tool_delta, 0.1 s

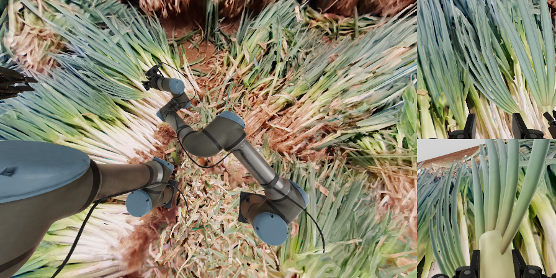R -461 642 536, -84 31 44, 51 21 83, 36. L -743 360 311, 0 81 59, 77 -37 51, 42. Camera 947, -7 98 21, 100 7 0

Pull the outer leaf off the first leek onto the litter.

R485499508500496501499 L500500500500500500501
